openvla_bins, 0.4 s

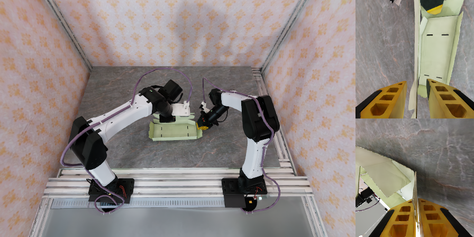R 116 50 912, -57 62 54, 80 28 53, 1. L -30 -18 806, 21 19 96, 5 98 -21, 27. Camera 851, 0 -49 -87

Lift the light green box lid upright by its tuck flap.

129 129 129 128 129 127 0 128 129 136 123 149 124 78
